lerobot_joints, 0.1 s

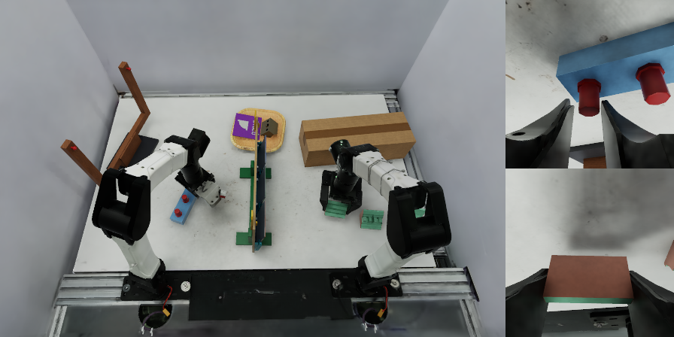R joints 11 92 58 -57 0 24, 228 -246 47, 1 0 -100, -21 -98 0, 64. L joints -20 103 70 -57 0 111, 325 226 49, 1 1 -100, -75 66 0, 28. Camera -161 5 959, 51 1 -86, -1 -100 -2
{"right_j1.pos": 10.9, "right_j2.pos": 92.1, "right_j3.pos": 58.3, "right_j4.pos": -56.7, "right_j5.pos": 0.2, "right_j6.pos": 24.3, "right_grip.pos": 72, "left_j1.pos": -20.0, "left_j2.pos": 102.9, "left_j3.pos": 70.2, "left_j4.pos": -57.2, "left_j5.pos": 0.3, "left_j6.pos": 111.1, "left_grip.pos": 31}

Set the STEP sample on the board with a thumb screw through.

{"right_j1.pos": 10.9, "right_j2.pos": 92.1, "right_j3.pos": 58.3, "right_j4.pos": -56.7, "right_j5.pos": 0.2, "right_j6.pos": 24.3, "right_grip.pos": 25, "left_j1.pos": -20.1, "left_j2.pos": 102.5, "left_j3.pos": 69.4, "left_j4.pos": -57.1, "left_j5.pos": 0.6, "left_j6.pos": 111.0, "left_grip.pos": 0}
